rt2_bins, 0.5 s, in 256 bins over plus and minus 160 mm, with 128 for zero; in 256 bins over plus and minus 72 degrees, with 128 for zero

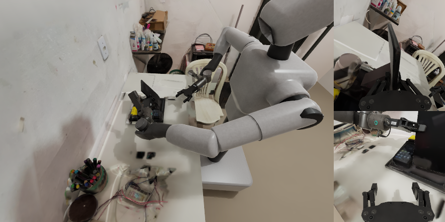R 339 -134 95, 72 66 -24, 64 -75 -13, 72. L 543 -97 138, 8 -99 -12, -85 -14 51, 12. Camera 390 522 721, 4 -65 -76, -100 -7 0

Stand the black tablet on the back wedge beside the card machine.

0 128 128 128 128 128 128 0 128 129 125 128 128 128 254
